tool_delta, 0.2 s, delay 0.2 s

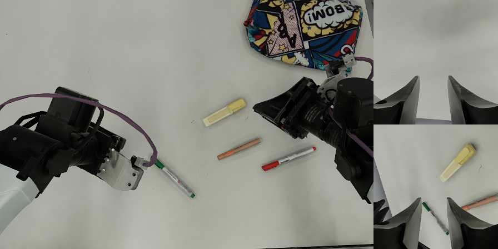R 162 616 203, -48 60 64, 64 74 -21, 32. L -197 641 142, 21 96 19, -43 27 -86, 34. Camera 758, -1 96 27, 100 1 0

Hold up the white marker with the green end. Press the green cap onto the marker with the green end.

R498501501500499500501 L499494493505498501501
